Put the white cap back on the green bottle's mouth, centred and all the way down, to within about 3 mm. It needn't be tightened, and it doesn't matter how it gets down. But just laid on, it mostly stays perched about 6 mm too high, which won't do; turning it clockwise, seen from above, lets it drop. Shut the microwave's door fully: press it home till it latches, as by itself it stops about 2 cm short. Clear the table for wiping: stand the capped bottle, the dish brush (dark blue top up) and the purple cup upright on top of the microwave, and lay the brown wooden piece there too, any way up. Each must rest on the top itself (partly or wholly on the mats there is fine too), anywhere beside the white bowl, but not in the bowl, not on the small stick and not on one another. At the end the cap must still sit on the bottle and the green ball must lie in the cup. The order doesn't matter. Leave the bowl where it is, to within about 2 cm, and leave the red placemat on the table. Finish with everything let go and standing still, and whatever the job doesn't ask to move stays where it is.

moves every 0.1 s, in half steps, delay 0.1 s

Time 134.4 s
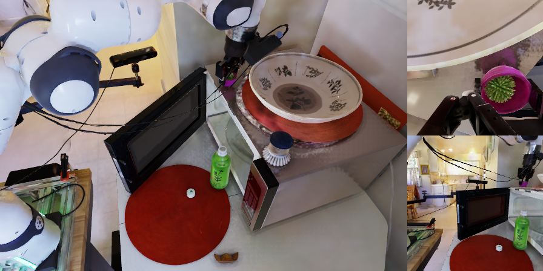C548 R521634428487598512432500426057e432568350

R497502497
R497500497
hold
hold
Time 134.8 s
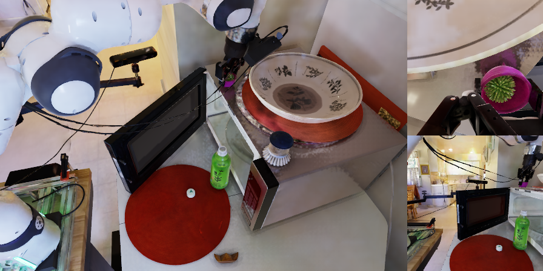C548 R520634428487598512432500426057e432568350

hold
hold
hold
hold
R500500500500500500524
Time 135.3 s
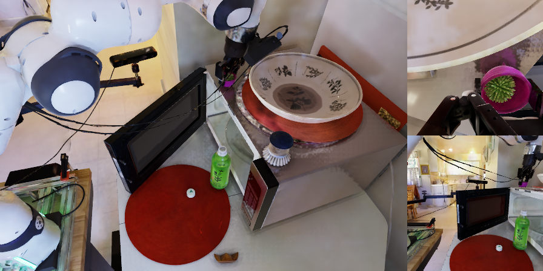C548 R520634428487598511432499426057e432568350

R500500500500500500524
R500500500500500500524
R500500500500500500517
hold
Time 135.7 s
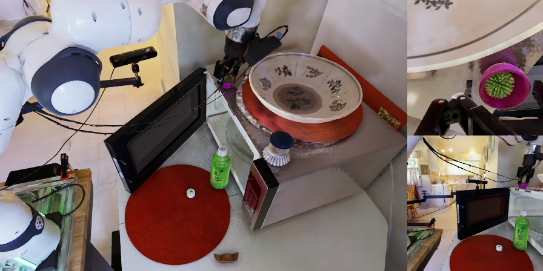C548 R520634428487598511432499426079e432568350

hold
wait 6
R503476497
R506454493
R504424485500506500500
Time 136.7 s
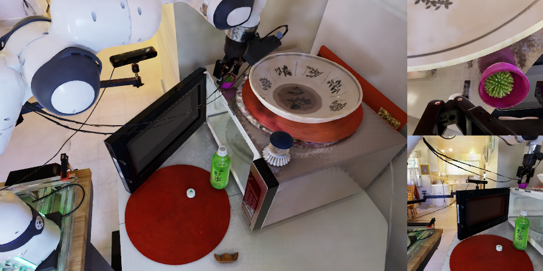C548 R520633428486598511433499426081e432568350

R502406476500514500500
R486412451501524498500
R470422428502532499500
R444446392502542501500
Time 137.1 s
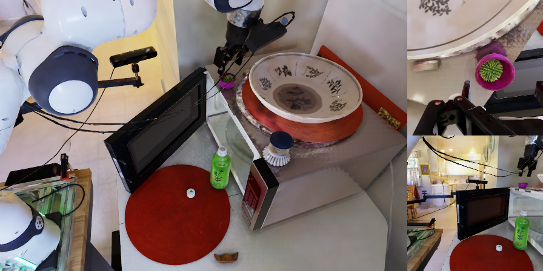C548 R521621425488599512427499431081e431565348

R423468363501550502500
R415504340503562503500
R413534325503570503500
R425566320506578502500
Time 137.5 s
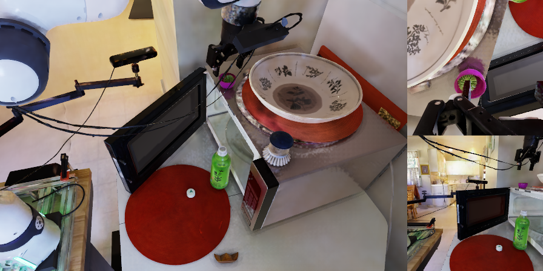C548 R517615408492599513413499451081e420551338

R437586321506584500500
R452600332508588500500
R462604343508590500500
R471606353509592498494
